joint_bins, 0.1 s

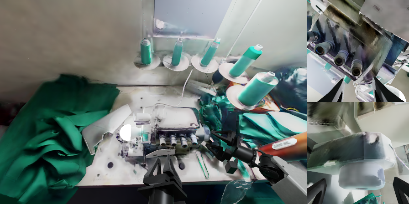R joints -8 -43 34 84 39 34 2, 579 -167 92, 54 81 -23, 38 1 93, 89. L joints 27 49 -71 -125 -97 25 58, 481 67 216, 88 -17 -44, -13 81 -58, 37. Camera 426 116 619, 56 -5 -83, -2 -100 4

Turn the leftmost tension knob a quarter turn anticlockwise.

127 130 128 125 130 129 127 255 129 127 129 131 129 126 127 108
